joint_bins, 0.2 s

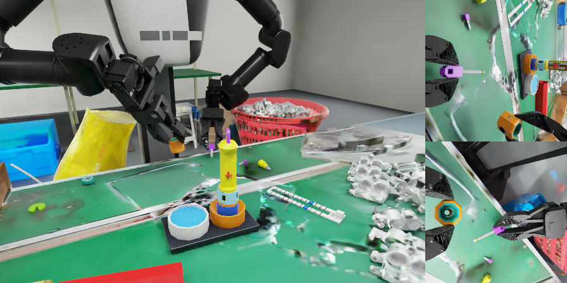R joints -8 -49 54 -128 25 6 70, 141 -21 106, -30 52 -80, 71 68 17, 40. L joints 13 56 -87 -103 20 -33 52, 88 118 43, 75 -39 -53, -42 -91 8, 18. Camera 835 -222 366, -85 39 -34, 42 91 -2

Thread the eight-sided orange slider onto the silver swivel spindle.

126 122 125 125 125 117 126 65 124 134 127 128 131 124 114 4
